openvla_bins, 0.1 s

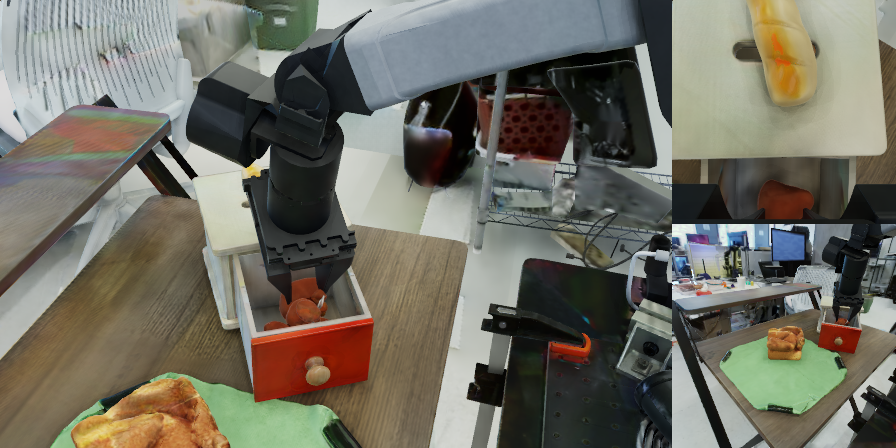R -31 67 686, -11 51 86, 96 -18 23, 28. Camera 531, 0 -82 -57

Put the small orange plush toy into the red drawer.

128 131 131 128 128 128 0
